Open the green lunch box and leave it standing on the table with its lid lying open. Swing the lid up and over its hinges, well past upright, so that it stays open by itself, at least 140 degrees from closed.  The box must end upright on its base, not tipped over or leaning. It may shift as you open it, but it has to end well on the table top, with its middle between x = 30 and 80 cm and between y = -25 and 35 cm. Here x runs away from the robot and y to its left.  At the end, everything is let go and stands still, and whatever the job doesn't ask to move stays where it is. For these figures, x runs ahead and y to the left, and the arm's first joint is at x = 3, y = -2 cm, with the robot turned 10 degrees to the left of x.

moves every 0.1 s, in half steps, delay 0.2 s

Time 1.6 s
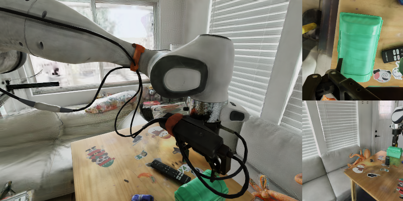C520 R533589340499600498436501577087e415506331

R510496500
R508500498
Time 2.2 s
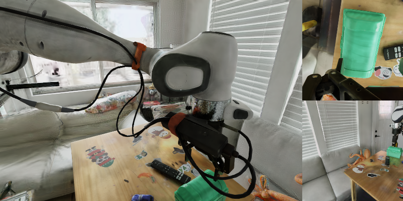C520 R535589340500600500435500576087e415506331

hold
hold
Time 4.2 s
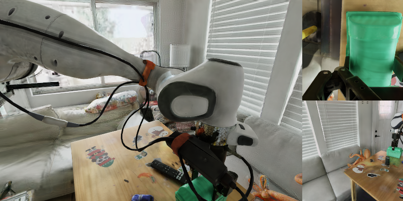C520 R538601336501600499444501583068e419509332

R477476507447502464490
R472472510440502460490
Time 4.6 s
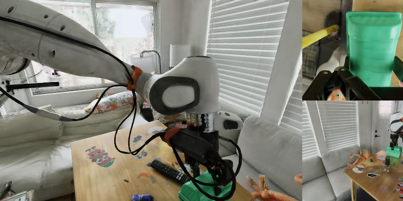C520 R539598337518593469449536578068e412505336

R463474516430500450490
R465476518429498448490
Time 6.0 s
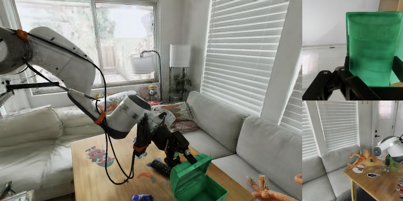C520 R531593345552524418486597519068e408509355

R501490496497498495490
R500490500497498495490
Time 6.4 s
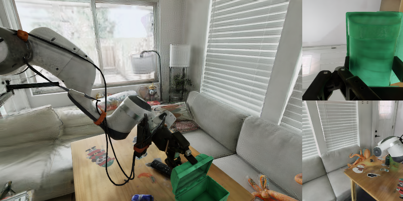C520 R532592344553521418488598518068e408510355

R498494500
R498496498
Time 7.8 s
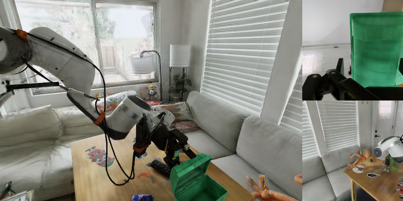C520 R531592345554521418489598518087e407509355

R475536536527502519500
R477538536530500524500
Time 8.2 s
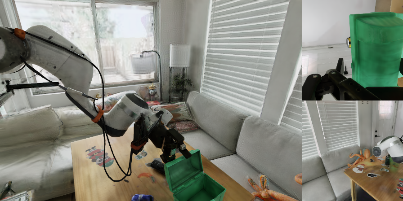C520 R527595350551532420484595528087e405508354

R481530535537498527500
R479524535537498529500
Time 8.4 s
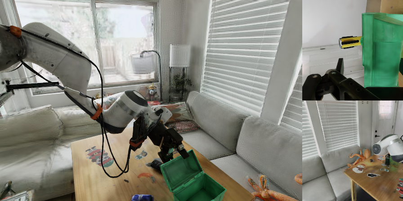C520 R526596352550538422481593533087e405507352

R481506535541498530500
R481488535544496531500
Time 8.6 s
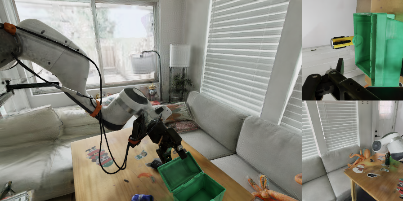C520 R524598354548546425476589540087e404506350

R488460529546496531500
R493436524546496531500
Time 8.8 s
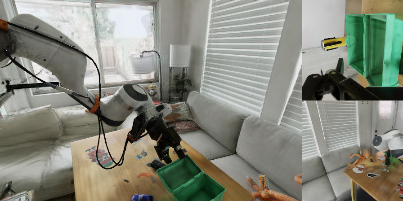C520 R522597356543559431469581550087e402503346

R503422516543496528500
R511416512540494524500
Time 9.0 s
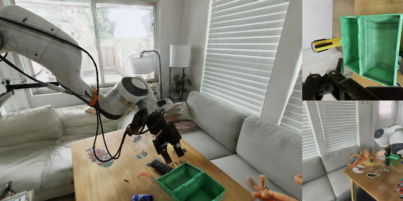C520 R521594357539566436465575556087e400502342

R514434509531494520500
R514452507524494515500
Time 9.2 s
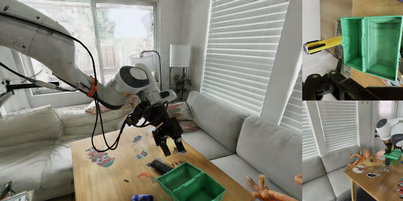C520 R521586357535574443461567563087e398500338

R513478512513496512500
R511496514508498508500
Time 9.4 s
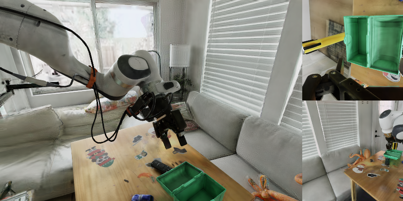C520 R521581356533579449458561567087e396499335

R510506516504498507500
R509506514503498505500
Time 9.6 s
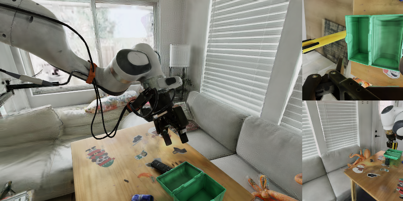C520 R521580356533580451458559568087e396498334

R511506514503498505500
R511506512503498505500
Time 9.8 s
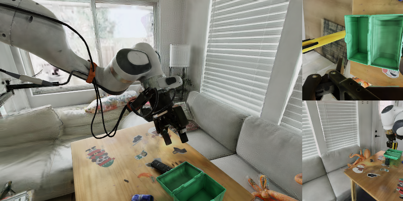C520 R521580356533581451457559568087e396498334

R512504510
R512504508
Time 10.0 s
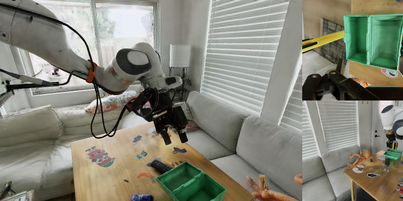C520 R521580357532582452456558569087e396498334

R509504504
R505502503
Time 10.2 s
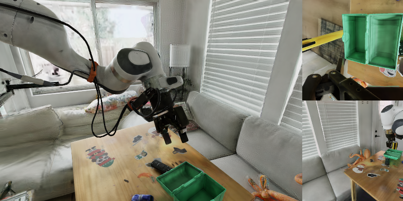C520 R522580357531582452455557569087e397499334

hold
hold
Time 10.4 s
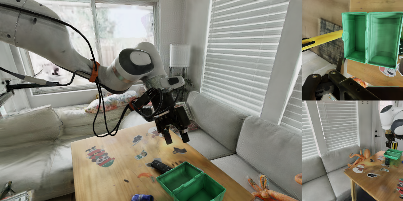C520 R523581358531582452455557569087e398499335

hold
hold
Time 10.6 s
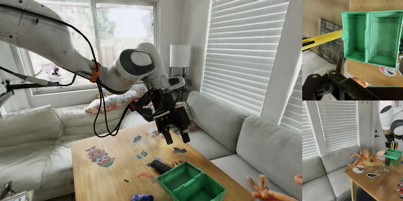C520 R523581358531582452455557569087e398499335

hold
hold
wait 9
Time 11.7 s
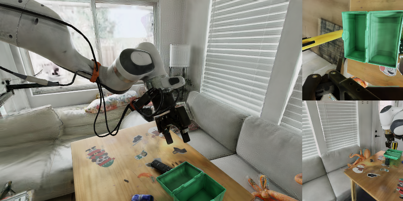C520 R523580358531582452455557569087e398499335

hold
hold
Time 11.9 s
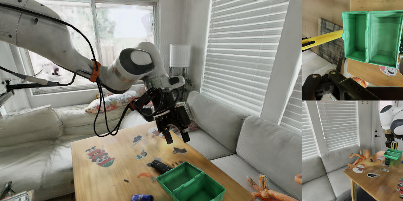C520 R523580358531582452456557569087e398499335

hold
hold
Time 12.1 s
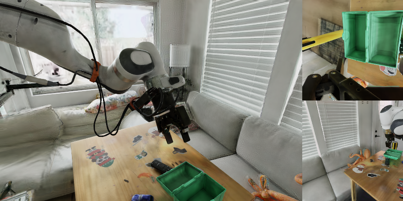C520 R523580358531582452455557569087e398499335

hold
hold
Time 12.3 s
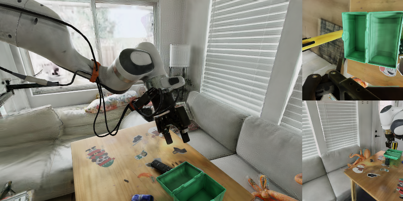C520 R522580358531582452455557569087e397499335

done
